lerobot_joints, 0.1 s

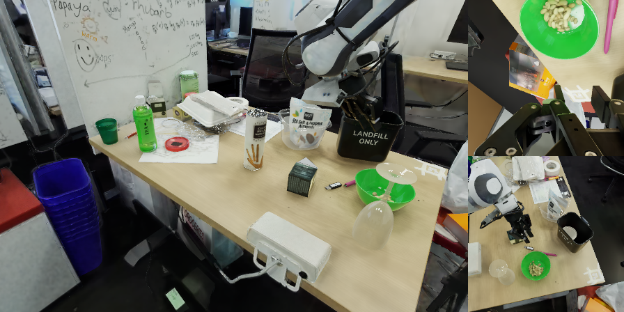R joints 31 37 -42 -104 -7 109 100, 521 -172 231, -44 -43 -79, 88 -37 -29, 36. Camera 258 521 527, 65 -55 -53, -63 -77 2
{"j1.pos": 30.7, "j2.pos": 36.8, "j3.pos": -41.9, "j4.pos": -104.3, "j5.pos": -6.9, "j6.pos": 108.7, "j7.pos": 99.9, "grip.pos": 41}

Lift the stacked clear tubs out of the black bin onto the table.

{"j1.pos": 26.8, "j2.pos": 31.0, "j3.pos": -41.7, "j4.pos": -109.6, "j5.pos": -7.5, "j6.pos": 117.0, "j7.pos": 87.5, "grip.pos": 41}
